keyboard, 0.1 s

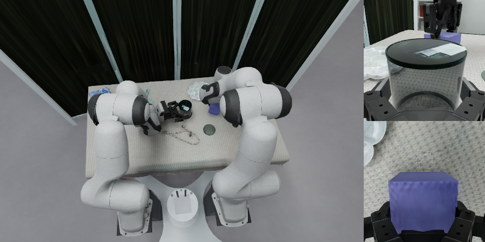R 198 1112 682, 0 100 -2, 95 -1 -31, 64. L 4 1112 658, 91 20 36, 37 -2 -93, 81. Camera 1166, -1 89 46, 100 2 0

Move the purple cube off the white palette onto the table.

R> x40 L> x40
